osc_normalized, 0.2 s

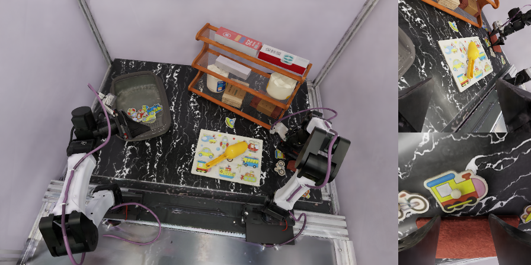R 282 -423 25, 9 23 -97, 92 -40 -1, 62. L 246 198 247, 61 -77 -20, -48 -56 67, 85. Camera -165 -34 975, 48 3 -88, 6 -100 1

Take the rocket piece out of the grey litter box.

[0.012, 0.036, 0.152, 0.000, -0.014, -0.045, -0.49, 0.054, 0.042, 0.073, 0.110, -0.008, -0.028, -1.00]
